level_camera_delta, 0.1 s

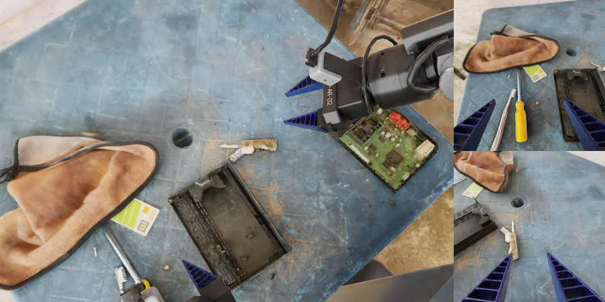R 111 635 335, -77 63 8, 10 -1 100, 53. L -101 581 30, -45 58 68, 84 1 55, 103. Camera 734, 0 93 37, 100 0 0

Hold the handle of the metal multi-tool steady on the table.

R501512486499490499499
